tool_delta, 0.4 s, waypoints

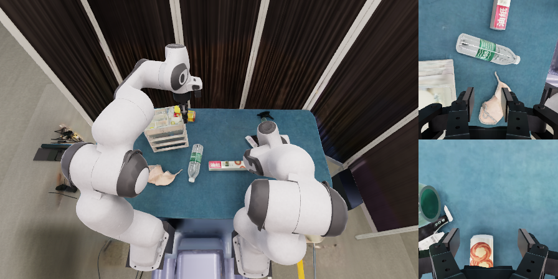R 320 1048 466, 29 96 1, 2 1 -100, 64. L -112 849 587, 3 96 -29, 14 -29 -95, 31. Camera 1187, 0 87 48, 100 0 0

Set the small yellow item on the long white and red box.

R500500500500500500501 L433414540489503494499
